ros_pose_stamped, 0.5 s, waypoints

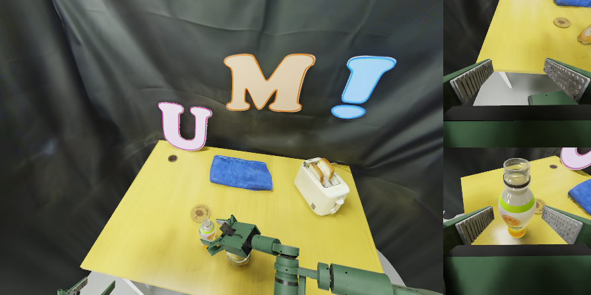R 480 44 144, 45 62 -64, 81 -59 0, 85. L 317 398 127, 73 -9 -67, -12 -99 0, 85. Base. Camera 113 2 923, 73 0 -68, 0 -100 0
right_pose: {position: {x: 0.4803, y: 0.0441, z: 0.1438}, orientation: {x: -0.807, y: -0.411, z: -0.377, w: 0.193}}
right_gripper: {position: 0.0847}
left_pose: {position: {x: 0.3174, y: 0.3975, z: 0.1267}, orientation: {x: 0.913, y: -0.055, z: 0.403, w: 0.025}}
left_gripper: {position: 0.0852}
base: {forward: 0.0000, left: 0.0000, turn_left: 0.000}

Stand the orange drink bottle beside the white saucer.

right_pose: {position: {x: 0.4872, y: 0.0541, z: 0.1348}, orientation: {x: -0.806, y: -0.411, z: -0.378, w: 0.193}}
right_gripper: {position: 0.0570}
